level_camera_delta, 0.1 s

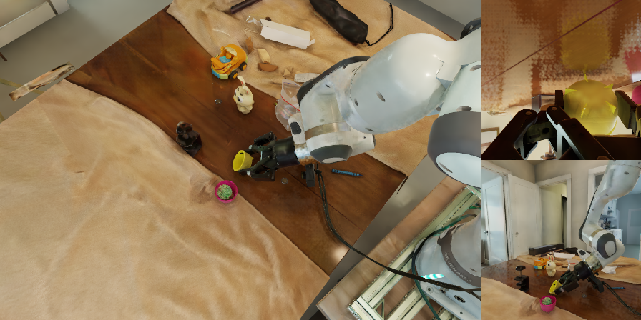R -9 867 435, -85 53 5, -8 -3 -100, 56. Camera 896, -2 89 46, 100 2 0

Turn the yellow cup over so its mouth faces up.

R494502502504499503532
